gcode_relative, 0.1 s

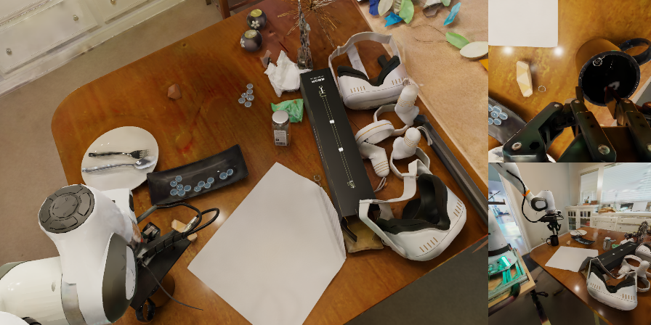R 432 -21 124, 8 5 -100, -57 82 0, 32. Camera 128 -244 866, 52 -5 -85, -32 -94 -13

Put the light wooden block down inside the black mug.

G91 G1 X11.7 Y-17.2 Z-0.7 A2.3 B-3.2 C-0.2 S38.6
